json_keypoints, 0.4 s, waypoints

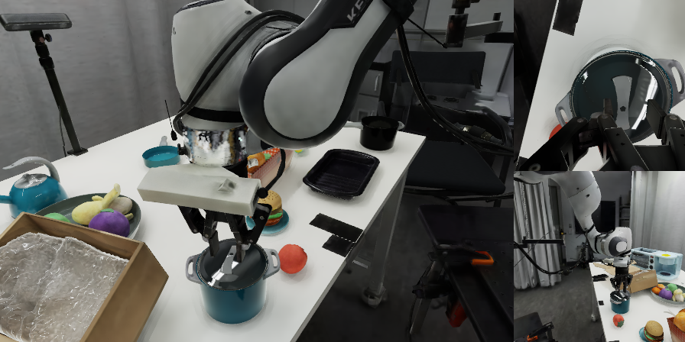R 583 21 105, 0 0 -100, 99 -16 0, 40. Camera 482 397 459, 12 -87 -48, -99 -13 -2
{"arm": {"points": [583.4, 20.9, 224.6, 553.5, 25.9, 104.7, 612.8, 16.5, 104.5]}}

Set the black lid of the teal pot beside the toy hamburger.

{"arm": {"points": [578.0, 20.4, 216.2, 548.2, 25.4, 96.3, 607.5, 15.9, 96.2]}}
